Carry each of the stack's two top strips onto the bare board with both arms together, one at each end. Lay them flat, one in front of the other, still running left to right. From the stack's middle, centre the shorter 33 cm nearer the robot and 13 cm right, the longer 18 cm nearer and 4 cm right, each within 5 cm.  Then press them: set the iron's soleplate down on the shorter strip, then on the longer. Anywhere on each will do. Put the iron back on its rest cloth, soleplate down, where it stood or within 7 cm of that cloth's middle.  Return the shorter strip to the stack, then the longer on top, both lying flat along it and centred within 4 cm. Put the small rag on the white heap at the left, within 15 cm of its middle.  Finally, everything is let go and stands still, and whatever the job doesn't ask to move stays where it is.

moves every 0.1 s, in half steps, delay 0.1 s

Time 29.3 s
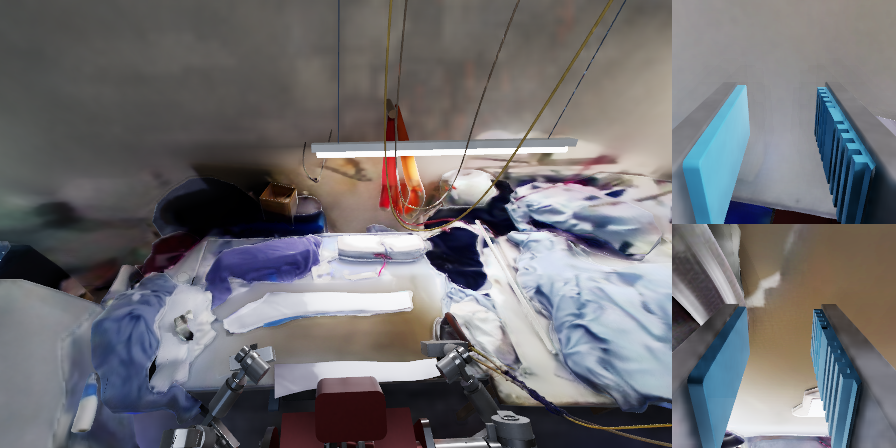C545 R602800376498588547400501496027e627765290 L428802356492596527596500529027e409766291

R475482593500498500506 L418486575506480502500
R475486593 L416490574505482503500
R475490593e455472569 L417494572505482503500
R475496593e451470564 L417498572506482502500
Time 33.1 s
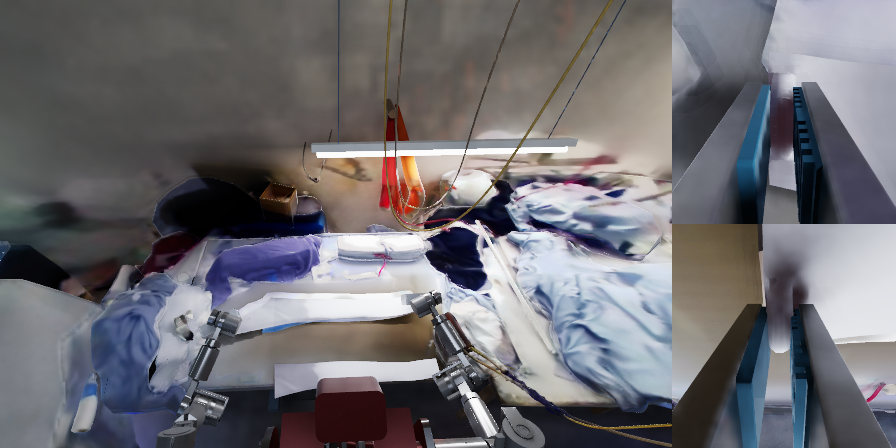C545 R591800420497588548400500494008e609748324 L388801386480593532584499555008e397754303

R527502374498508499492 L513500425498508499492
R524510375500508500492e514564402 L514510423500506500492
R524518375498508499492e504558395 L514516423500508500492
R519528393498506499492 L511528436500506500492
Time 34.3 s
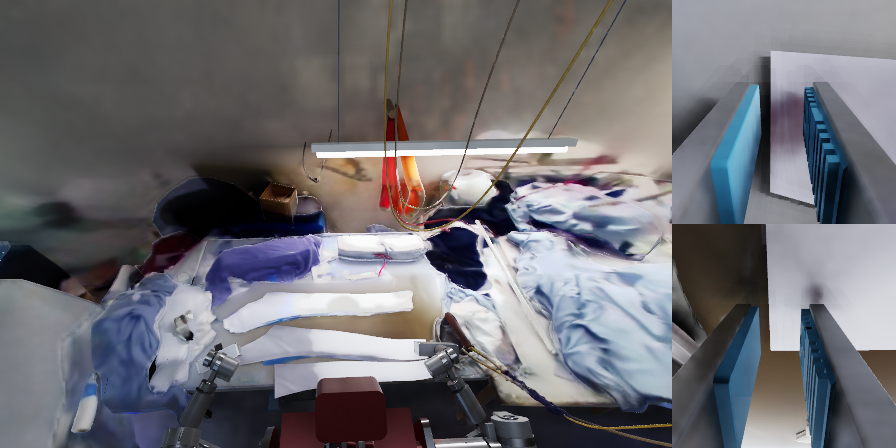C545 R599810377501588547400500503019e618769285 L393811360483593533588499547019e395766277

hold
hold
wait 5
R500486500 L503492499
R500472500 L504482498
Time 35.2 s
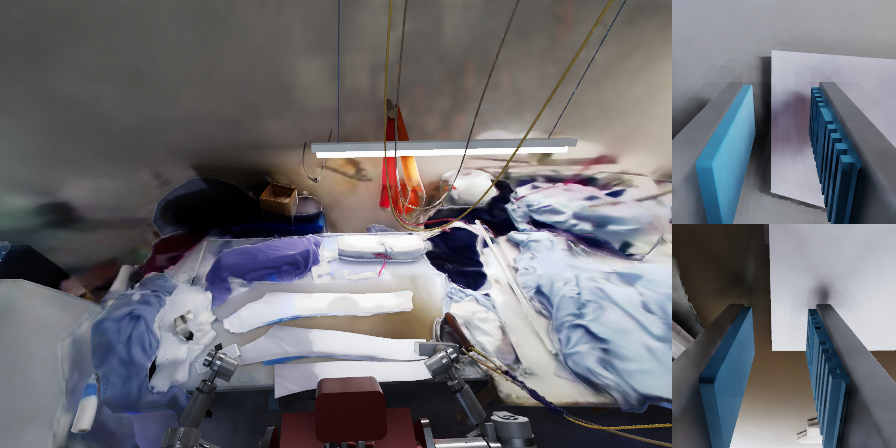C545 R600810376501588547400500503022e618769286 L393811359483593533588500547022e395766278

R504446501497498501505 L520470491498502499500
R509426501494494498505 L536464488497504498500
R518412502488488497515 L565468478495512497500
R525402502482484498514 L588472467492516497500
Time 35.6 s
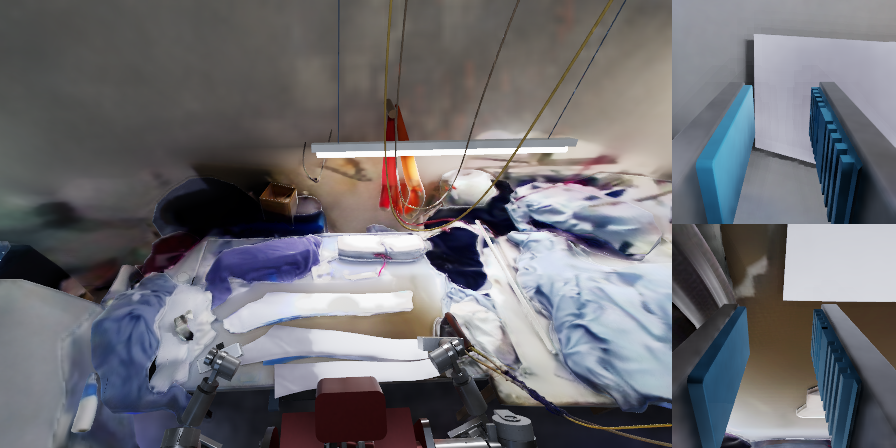C545 R601797376501590543400501499032e618766295 L399805357485594532590500545022e397766281

R535406501479482499518e501448601 L604482461489520495500
R542414501478478497515e504438596 L614488460487524494500
R556432503479480499512 L615496458486526496507e569512519
R570448503479480499508 L614502460486526496507e572510514
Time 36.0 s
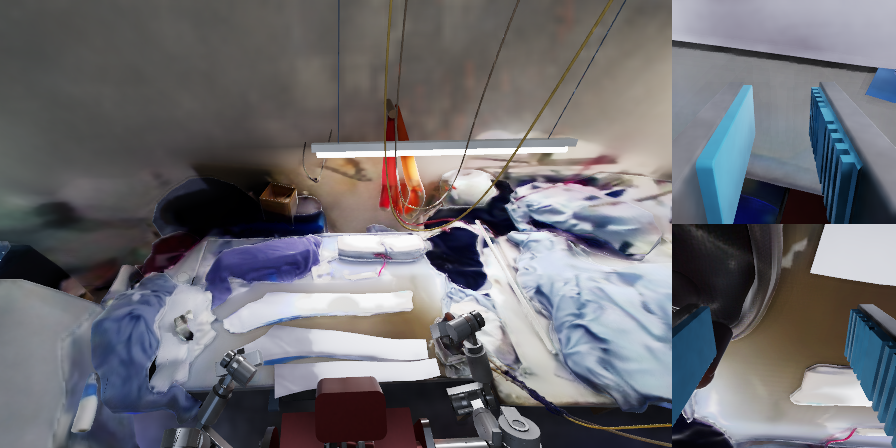C545 R610779376497596528401502484058e621755315 L423801348493597525596500529024e407768285

R580468502485486497505 L606506462489520495505
R583484504491492499500 L595510464493514496500
R564496501 L566510476497506498500
R542500501 L540506486
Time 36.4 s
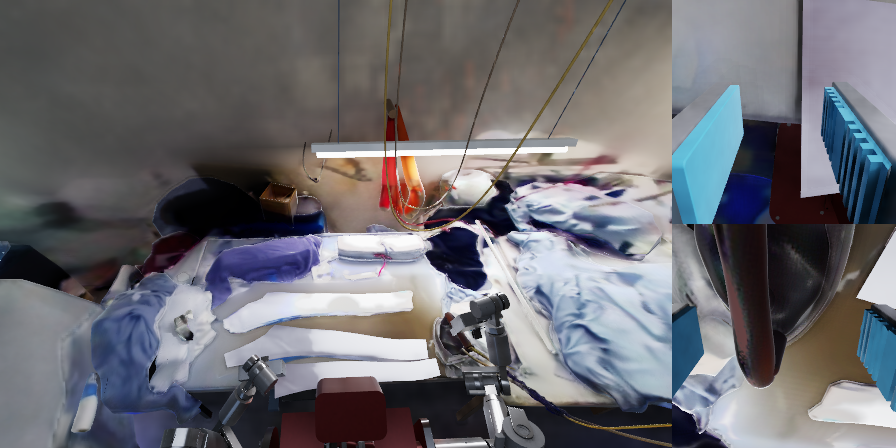C545 R627773376496598517403501474065e630745321 L444802341499598519599498516032e419769287

R519502500 L519502493
R506500499 L504502498
hold
hold
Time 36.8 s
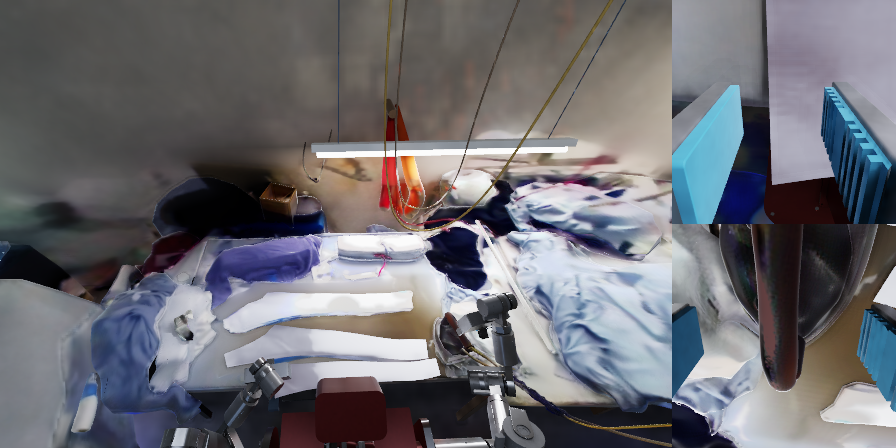C545 R631773376496599517403501474065e632745320 L448803339499598519599498516032e422770286

hold
R486502496503504499500
R474504493504506501500
R446510484511510502486
R424516477518514502486
R418532473521518501484
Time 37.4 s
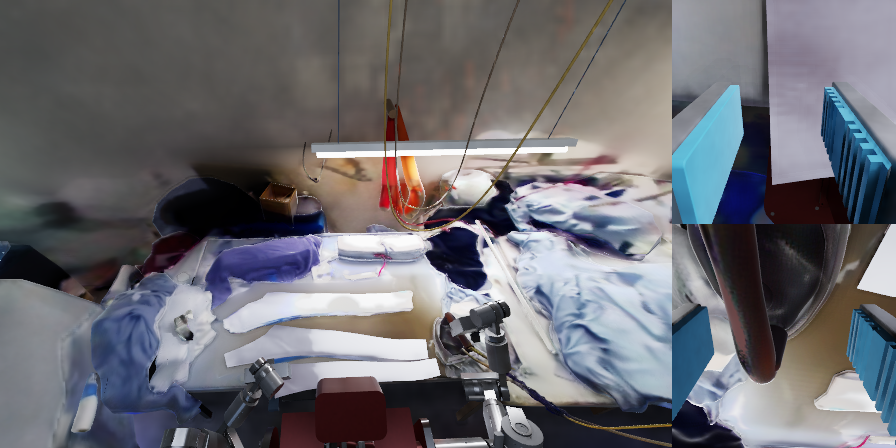C545 R622774374496597525402501480055e628751316 L448803339499598519599498516032e422770286

R418544473522522503487
R427562476524522504486
R438576478524522504489
R453580481515514503493
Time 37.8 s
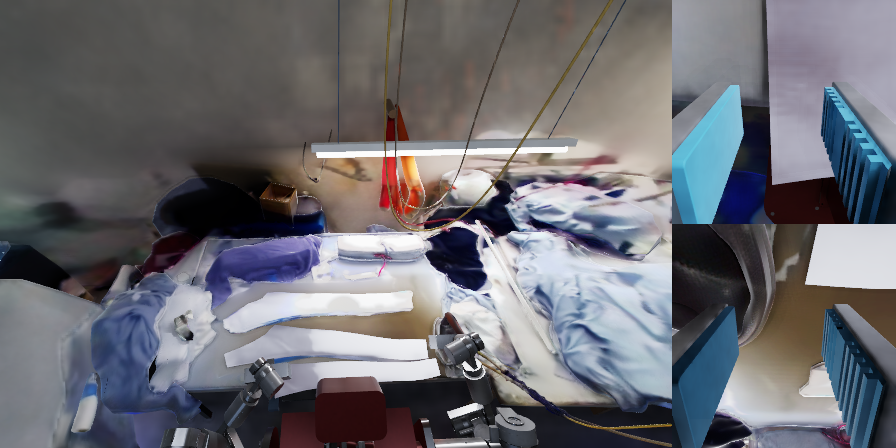C545 R605785369500591542400501497034e618764300 L448803339499598519599498516032e422770286

R465580484509508501495
R480558490504506501500
R490538493e482508469
R498518499e484504487
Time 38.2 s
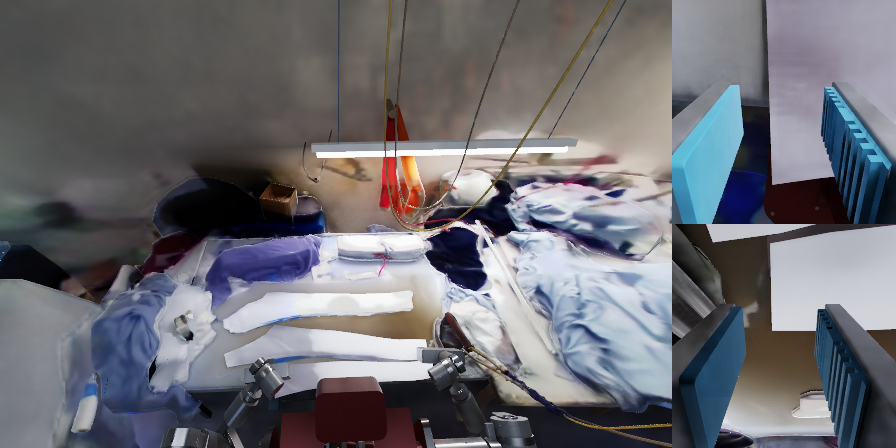C545 R598799366502588548400500503029e614770283 L448803339499598519599498516032e422770286

R499506497
hold
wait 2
R501506506 L499504504
R502512508 L497510508
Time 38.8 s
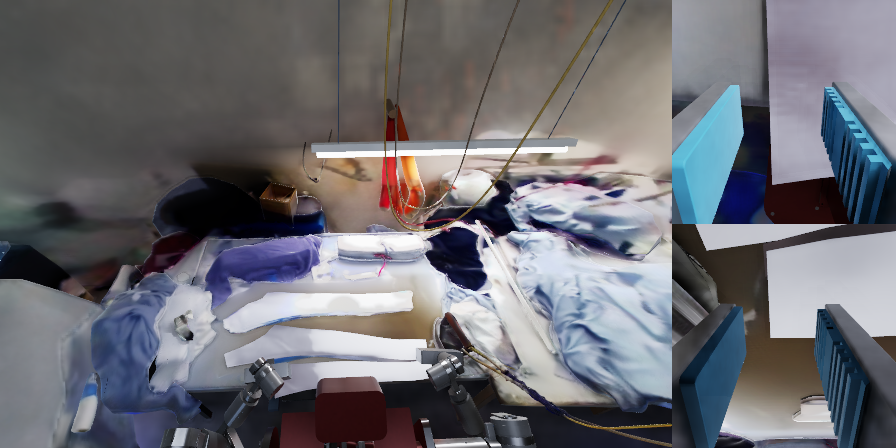C545 R598801367502588548400500504029e613771281 L448803339499598519599498516032e422770286

R503524514498498499500 L495520516502502501496
R507536519 L490528522
R506536516499500502495 L491530518
R502532511499500502495 L495530511
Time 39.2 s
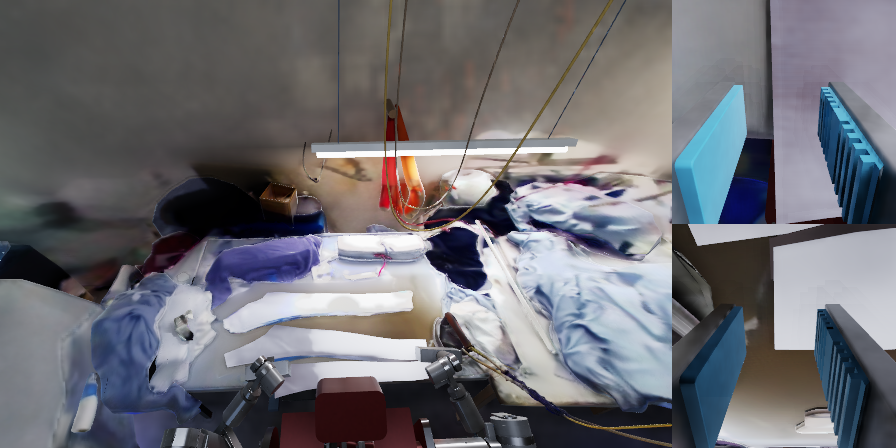C545 R599807370502588547400501503028e614771281 L446808343498598519599499516029e420770285

R501522506 L497522505
R500512500 L499512502
R500506500500500500475 L500506500500500500471
R500502500500500500475 L500502500500500500471
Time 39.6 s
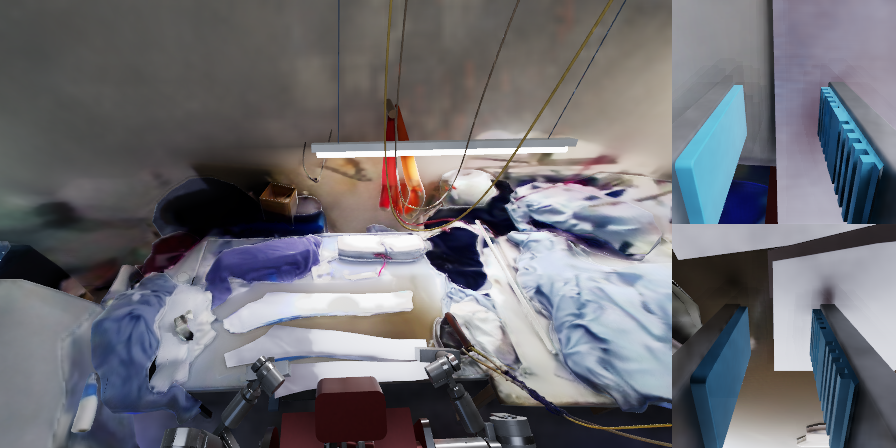C545 R599811371501588547400500503017e614771280 L446812344498598519599499516018e418770284

R500500500500500500492 L500500500500500500492
R500500500500500500492 L500500500500500500492
R500500500500500500492 L500500500500500500492
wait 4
R503500499 L502500501
R506500502 L504498501
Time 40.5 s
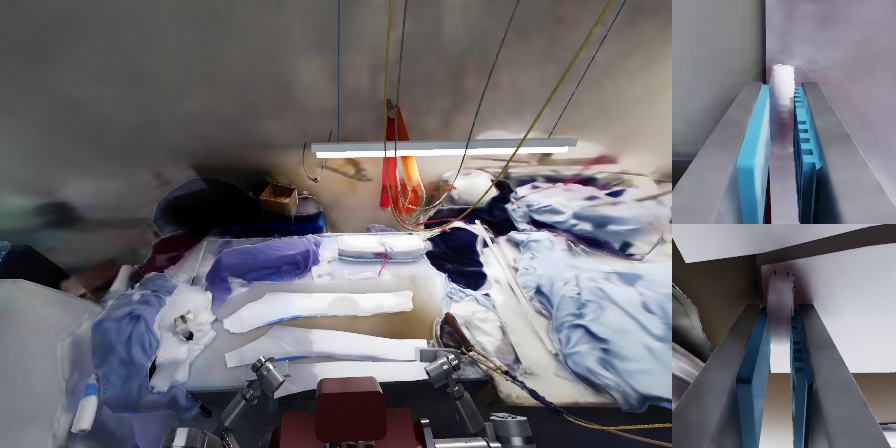C545 R600811371502588547400500503008e614771280 L446812344498598519599499516008e418770284

R509500504 L507498500
R513498506 L509500501
R511498505 L509500501
R508498503 L507498500
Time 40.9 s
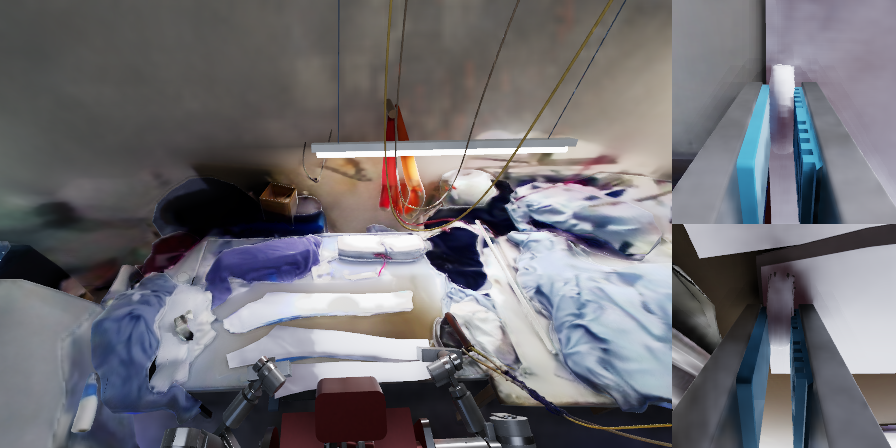C545 R602811372502588547400500503008e615771280 L447812344498598519599499516008e419770284

R503500502500500500514 L503500499500500500514
R502500501500500500507 L500500500500500500510
hold
hold
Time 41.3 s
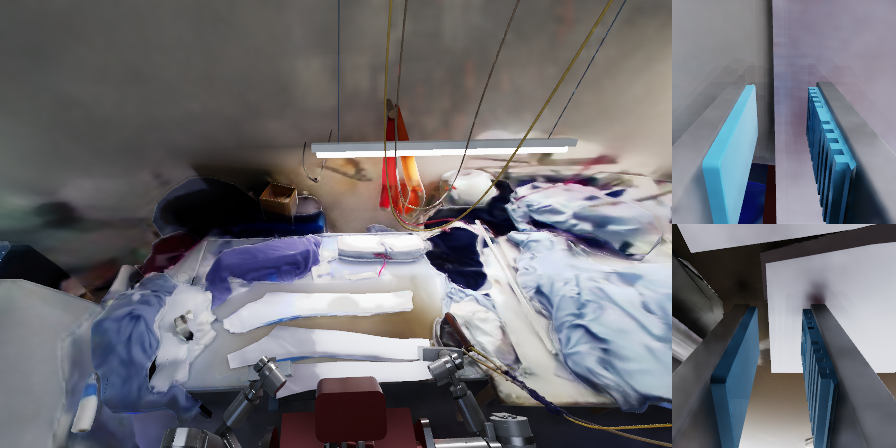C545 R602811372502588547400500503017e616770281 L447812344498598519599499516019e420770284

hold
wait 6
R500488500 L500492500
R500478500 L500486500
R502452501498498499504 L501474498
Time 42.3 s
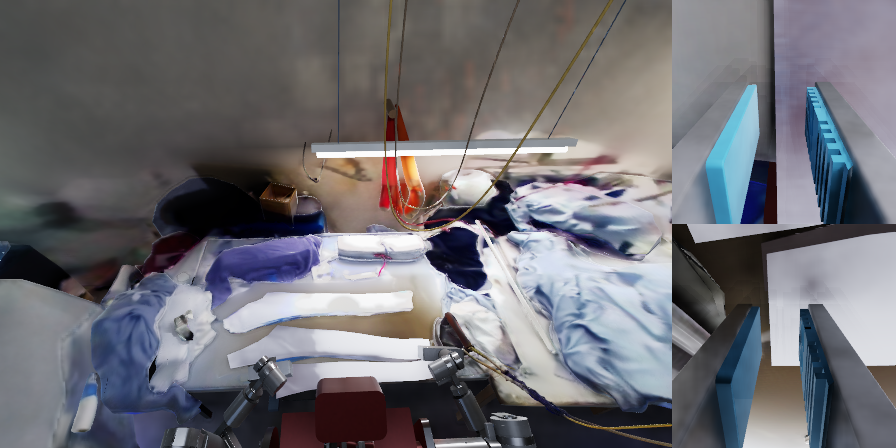C545 R602809372502588547400500503016e616770282 L447811344498598519599499517018e420770285

R506430502496496499500 L501462498
R514414504491490499517 L502464497
R520406506485484497516 L502470494
R532406509481478497522e502448618 L501478491
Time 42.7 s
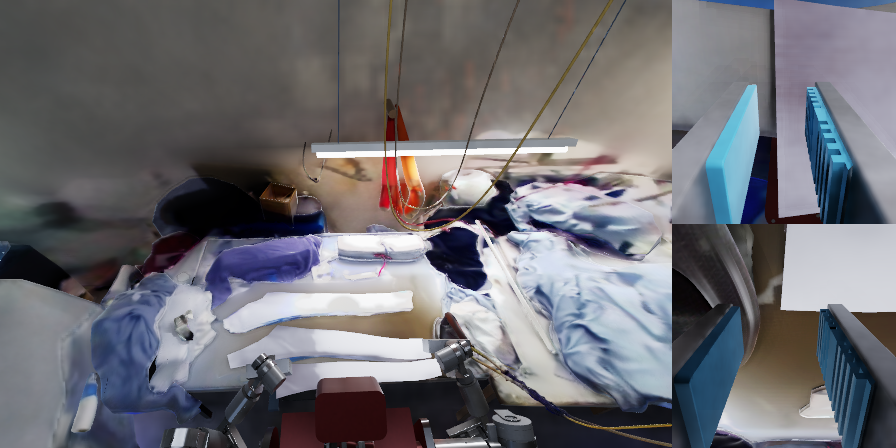C545 R605794372500591541400501497033e617766295 L447804343498598519599499516018e422769288

R540408512478474497518e507434617 L504484491502500501500
R552424515478478497514 L504494491503500499510
R567440518478478497510 L501502491503500499510
R575466518484484499506 L501508491502500501506
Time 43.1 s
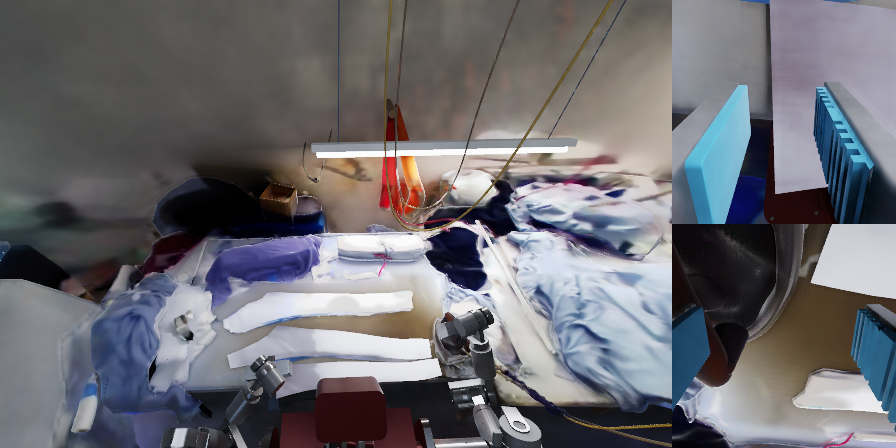C545 R615776375496597524402502478061e621753317 L448801341498598520599499516027e423769288

R578482520491492499500 L501510491
R558494514 L502508494
R537500510 L501506498
R517502504 L499504497
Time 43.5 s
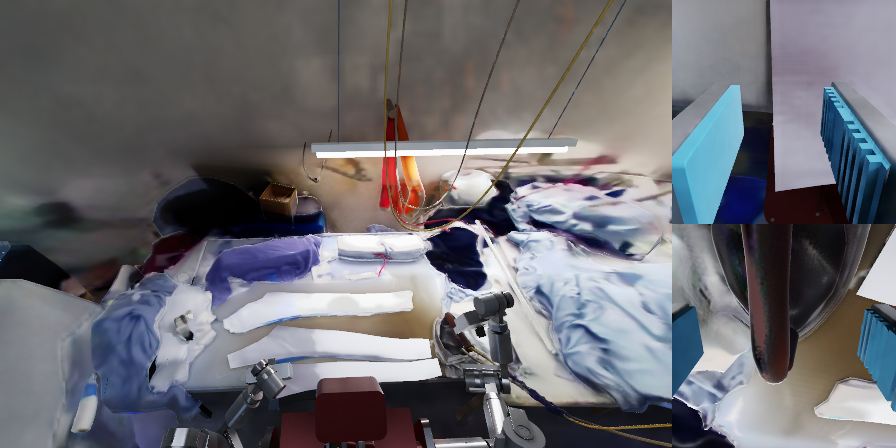C545 R629773377496598517404501472066e630745322 L449803340498598521599499516031e422770286

hold
hold
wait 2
R499512504
R499524509
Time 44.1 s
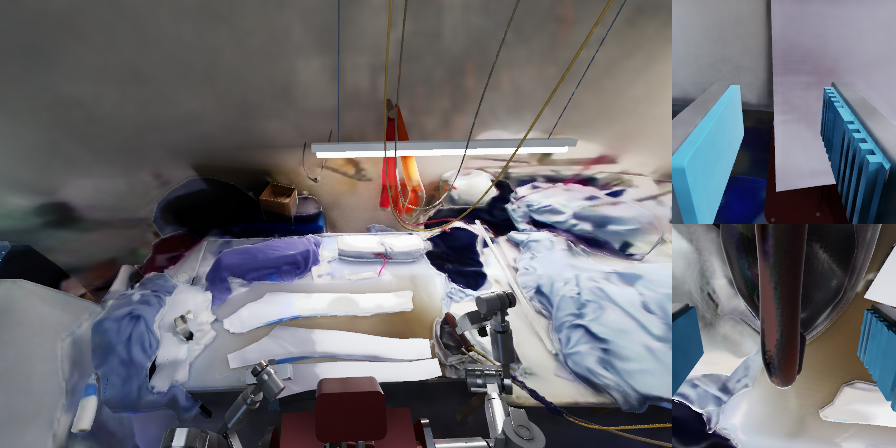C545 R630774378496598517404501473066e631745321 L448803339498598521599499516031e422770285

R497548512
R495566516
R496564509
R498558503
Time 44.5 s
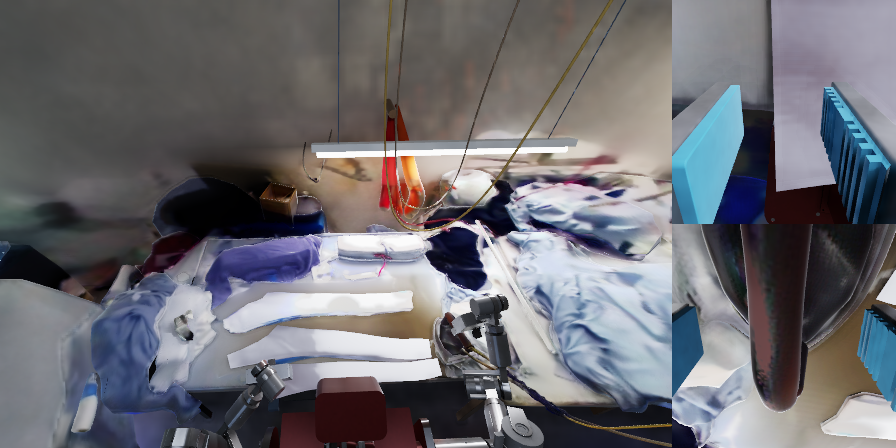C545 R629784381495598517404500472066e630748318 L448803339498598521599499516031e422770285

R500540500
R500524500
R500512500500500500460
R501504498500500500460
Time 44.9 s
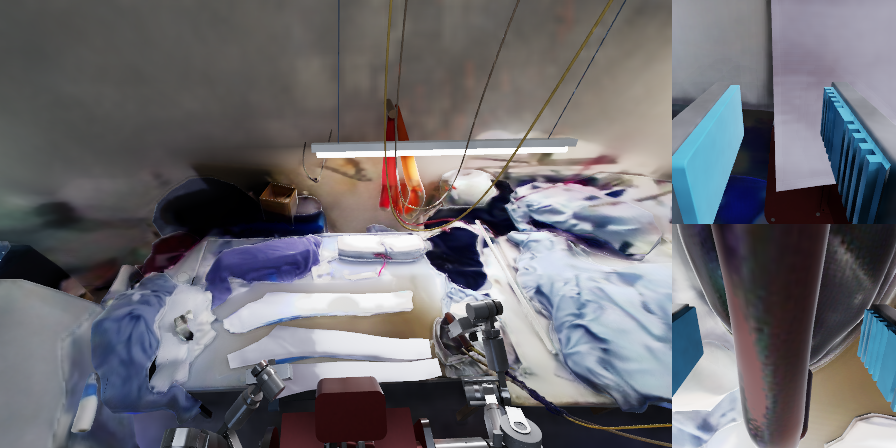C545 R629792381495598517404500472054e630751315 L448803339498598521599499516031e422770285

R500500500500500500460
R498500499500500500469
R500500500500500500469
R500500500500500500469
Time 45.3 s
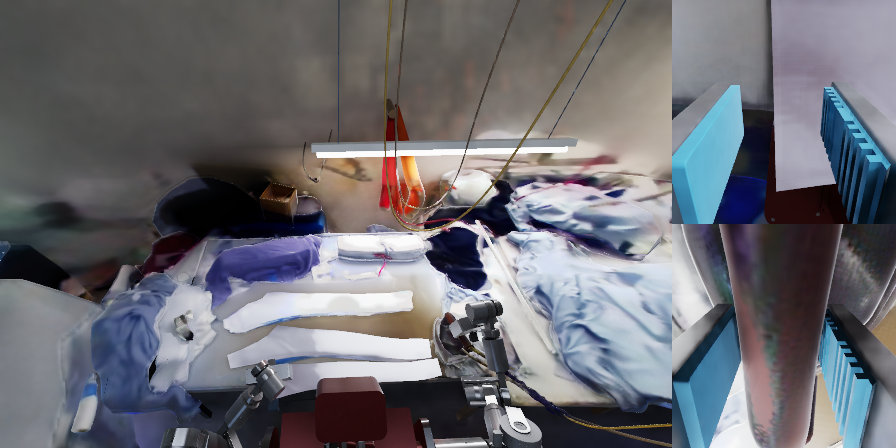C545 R630792381496598517404501473031e630751315 L448803339498598521599499516031e422770285

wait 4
R500492500
R500482500
R494464498500496500490
R488450497500494500490
R466452490502484501490
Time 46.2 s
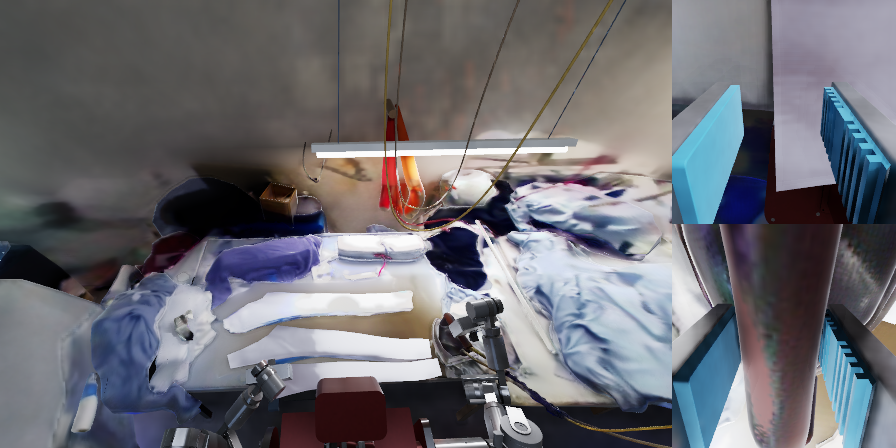C545 R628788380495599515405500470032e629750317 L448803339498598521599499516031e422770285

R445462481503472502490
R425478475506464502490
R411488468506458502490
R404496464503456502490
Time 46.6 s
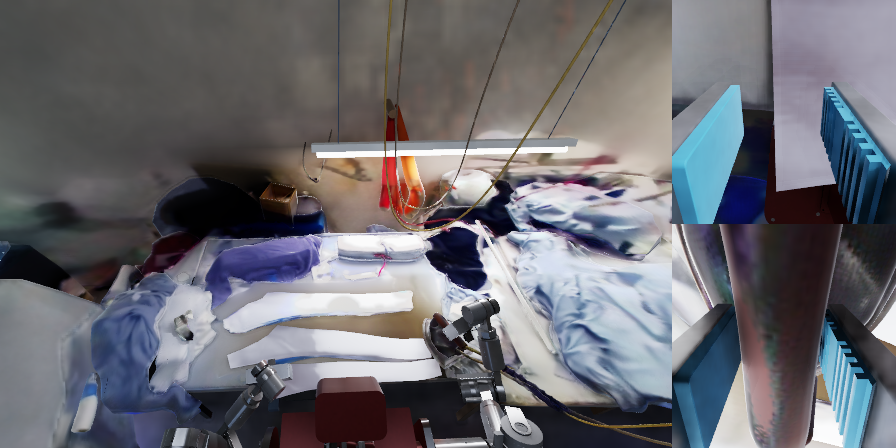C545 R615781375491598516414500450032e625751318 L448803339498598521599499516031e422770285

R400500463503456502490
R398504462505456503490
R399506461505456503490
R398506459503456502490
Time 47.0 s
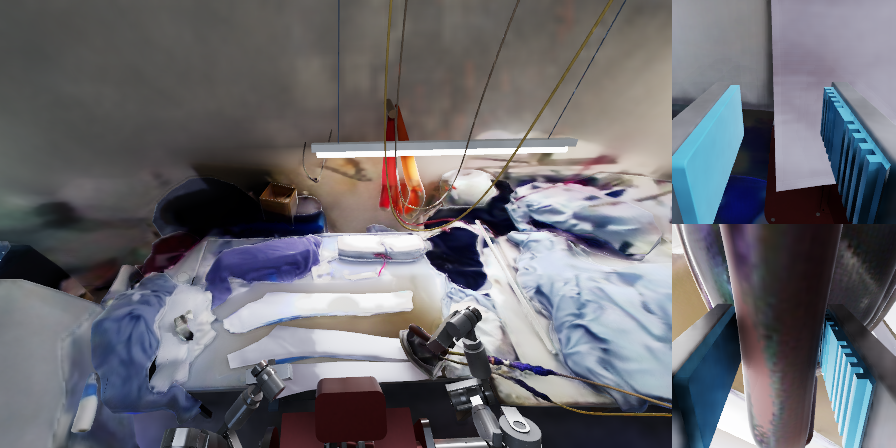C545 R594782367484598514435501424031e617755316 L448803339498598521599499516031e422770285

R396506461505456503490
R395506463505456503490
R396508461503456502490
R398508462505458503490
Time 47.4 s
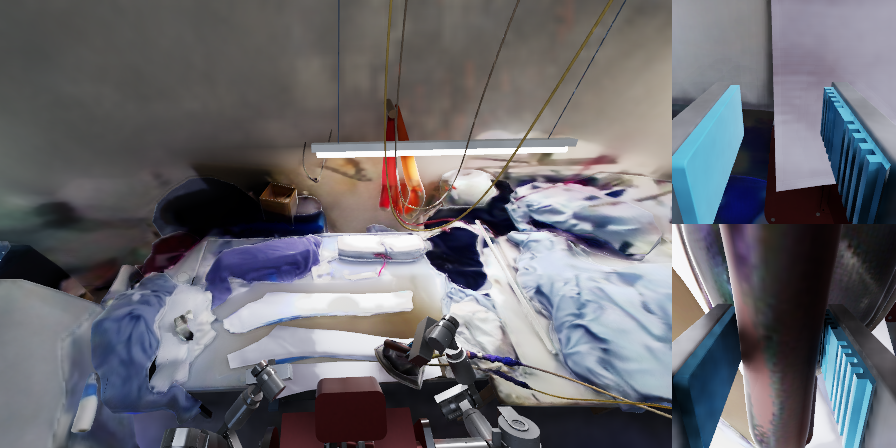C545 R571783358478597510465502406031e608757315 L448803339498598521599499516031e422770285

R400508463505460503490
R409514467503472502490
R419522471503480502490
R439528477502490501490
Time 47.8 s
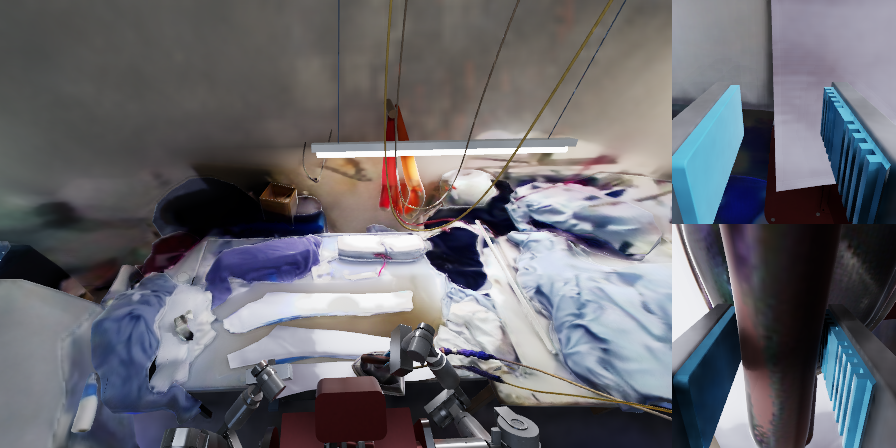C545 R550787350475597506489503401031e600759313 L448803339498598521599499516031e422770285

R453530484
R470528490
R482524495
R494516498
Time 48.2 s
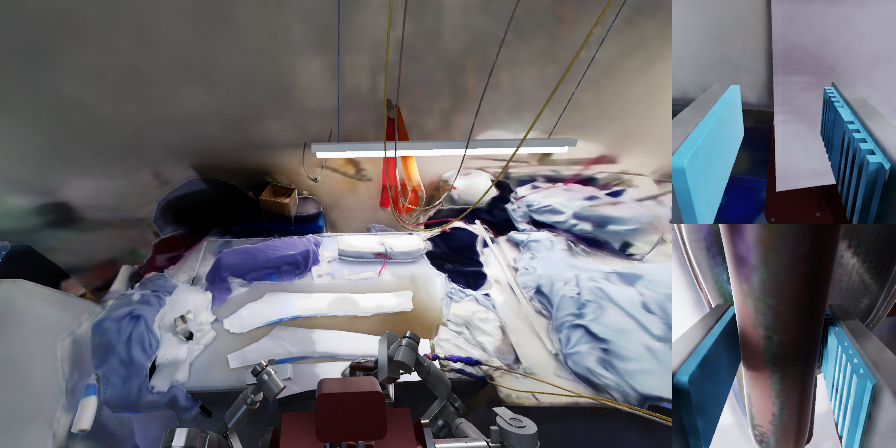C545 R542793346474597505492503400032e596761309 L448803339498598521599499516031e422770285

R499510502
R499506502
Re513496509
Re513496509
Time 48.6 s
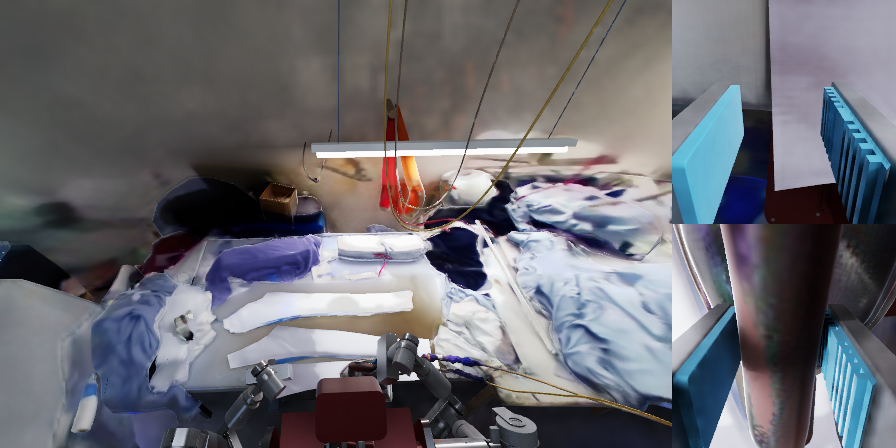C545 R541795347473596506492504400032e597761308 L448803339498598521599499516031e422770285

hold
hold
hold
R500492500
R500484500
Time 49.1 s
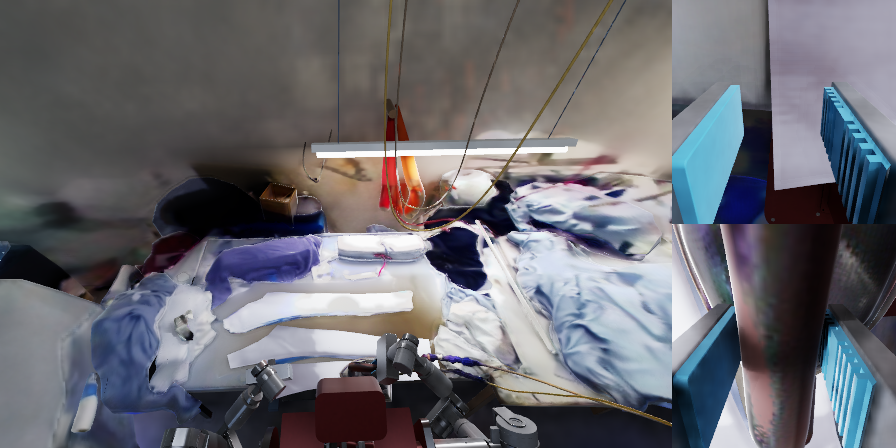C545 R541795347473596506492504400032e598761309 L448803339498598521599499516031e422770285

R504470512
R506460523
R514464548
R524474566
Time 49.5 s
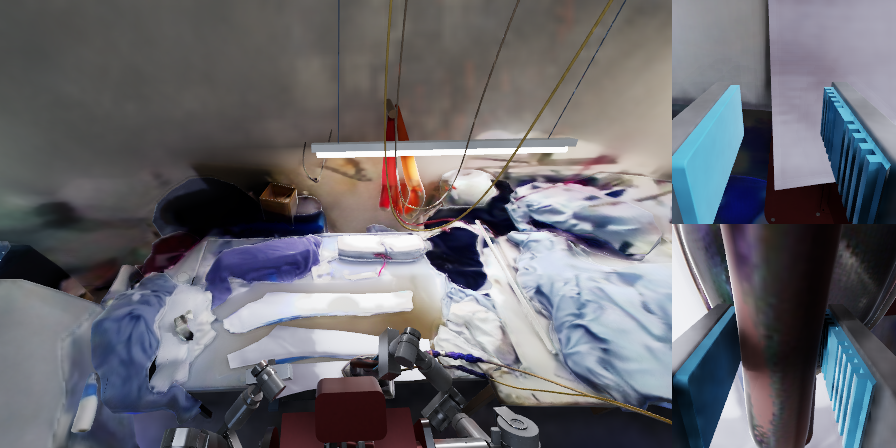C545 R543789350474597505492503400032e597757314 L448803339498598521599499516031e422770285

R530484579502498501490
R533494588
R533502586502498501490
R530506582
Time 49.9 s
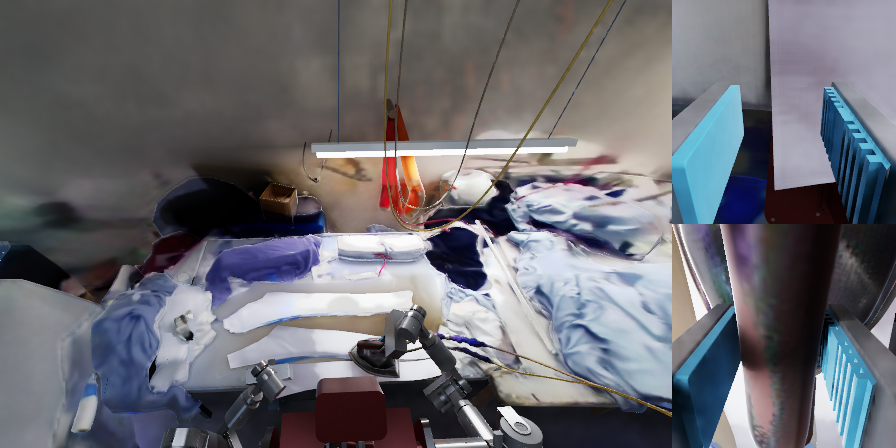C545 R551787367475597505493504400032e601751322 L448803339498598521599499516031e422770285

R523516563
R517524547
R509526527
R503524514
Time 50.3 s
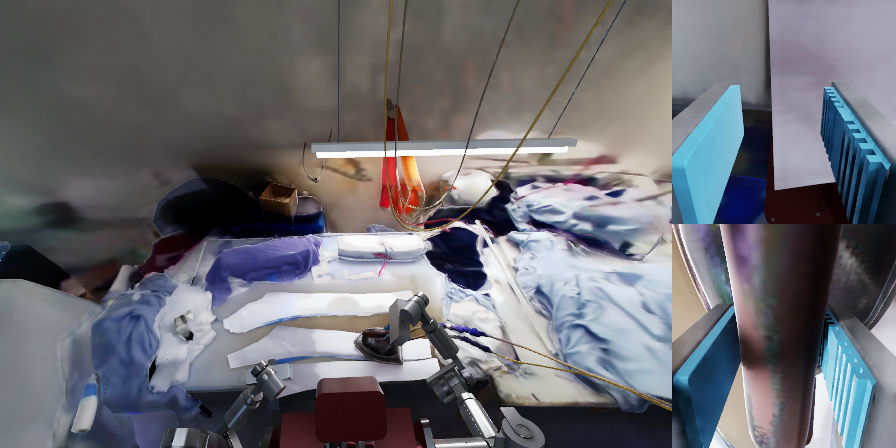C545 R556792379475597505493504400032e604747326 L448803339498598521599499516031e422770285

R498516506
R499508504
R499506502
hold
